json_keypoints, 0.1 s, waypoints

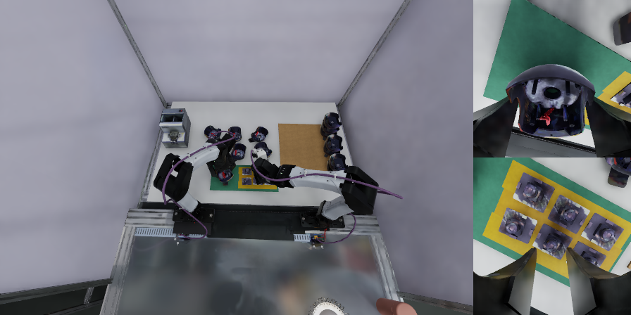R 192 -10 77, 54 33 -77, 46 -89 -6, 35. L 221 175 47, 15 8 -98, 49 -87 0, 76. Camera -182 57 966, 47 5 -88, 4 -100 -3
{"right": {"points": [127.2, -49.3, 169.2, 179.6, 15.0, 78.2, 205.1, -34.0, 75.1]}, "left": {"points": [202.6, 164.4, 164.8, 244.7, 132.8, 46.8, 197.5, 216.3, 46.6]}}

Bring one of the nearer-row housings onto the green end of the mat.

{"right": {"points": [127.9, -49.7, 169.5, 179.5, 15.1, 78.3, 205.3, -34.1, 75.0]}, "left": {"points": [204.9, 163.7, 155.0, 240.9, 141.6, 35.0, 197.9, 214.0, 38.4]}}
